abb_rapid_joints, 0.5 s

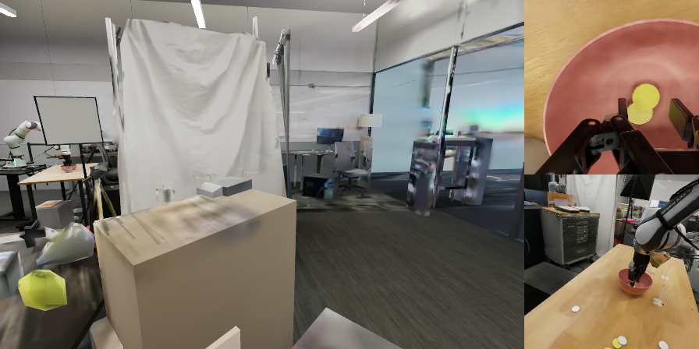R joints 8 43 -16 -101 18 143 -18, 651 -77 39, 0 0 -100, -1 100 0, 41. Camera 2899 -3476 615, 7 98 -20, 100 -7 0
MoveAbsJ [8.2,43.3,-16.1,-101.4,17.5,143.1,-17.9], vmax, fine, tool0;
g_MoveTo 41.0;

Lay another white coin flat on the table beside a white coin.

MoveAbsJ [14.0,29.8,-19.4,-112.3,13.7,140.8,-13.7], vmax, fine, tool0;
g_MoveTo 39.7;
